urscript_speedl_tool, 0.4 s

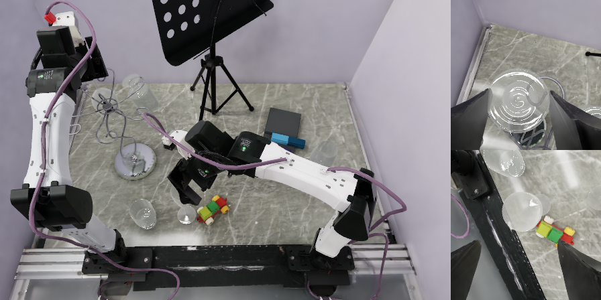R -78 719 326, -65 75 9, 38 23 90, 90. L -368 583 613, -20 47 86, 97 -4 25, 69. Camera 966, 2 85 52, 100 -2 0

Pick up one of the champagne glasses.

speedl(in_tool([-0.001, -0.017, 0.017, -0.11, -0.19, -0.21]), a=5) # right
rq_move(0) # right
speedl(in_tool([-0.001, 0.001, -0.002, 0.00, 0.00, 0.00]), a=5) # left
rq_move(103) # left
